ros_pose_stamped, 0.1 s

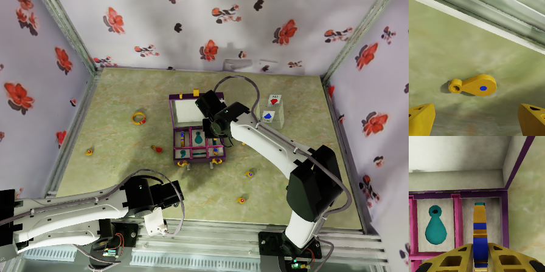R 359 -43 115, 40 7 -91, 12 -99 -2, 10. L 108 156 51, 22 10 -97, -39 92 1, 70. Camera -21 -15 784, 47 2 -88, 6 -100 1
right_pose: {position: {x: 0.3591, y: -0.0429, z: 0.1148}, orientation: {x: -0.976, y: -0.057, z: -0.208, w: 0.024}}
right_gripper: {position: 0.0097}
left_pose: {position: {x: 0.1083, y: 0.1559, z: 0.0515}, orientation: {x: -0.197, y: 0.973, z: 0.029, w: 0.118}}
left_gripper: {position: 0.0702}

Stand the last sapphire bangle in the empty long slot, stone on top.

right_pose: {position: {x: 0.3594, y: -0.0418, z: 0.1071}, orientation: {x: -0.978, y: -0.058, z: -0.200, w: 0.021}}
right_gripper: {position: 0.0048}
left_pose: {position: {x: 0.1083, y: 0.1559, z: 0.0515}, orientation: {x: -0.196, y: 0.973, z: 0.029, w: 0.118}}
left_gripper: {position: 0.0698}
